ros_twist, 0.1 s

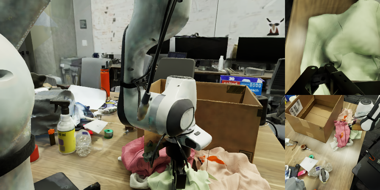R 436 19 40, 2 1 -100, 72 69 2, 59. Camera 8 -257 469, 68 68 -27, 71 -71 0

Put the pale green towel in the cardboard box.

twist: {linear: {x: 0.000, y: 0.000, z: 0.000}, angular: {x: 0.01, y: 0.01, z: -0.03}}
gripper: {position: 0.018}
